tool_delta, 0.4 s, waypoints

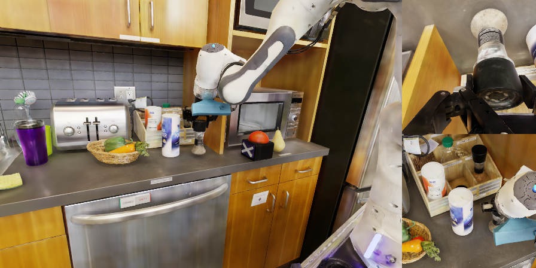R 6 224 880, -8 85 52, -98 2 -18, 57. Camera 367, 1 29 96, 100 -5 0

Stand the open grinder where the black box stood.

R505505511499497500459
